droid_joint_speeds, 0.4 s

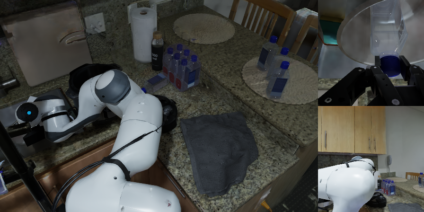R joints 32 79 60 -95 -129 143 79, 76 765 171, 14 65 -75, -98 21 0, 31. Camera -139 -229 1093, 53 47 -70, 66 -75 0

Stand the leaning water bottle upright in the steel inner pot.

[0.00, -0.01, -0.01, -0.02, -0.03, -0.01, 0.01, 0.35]
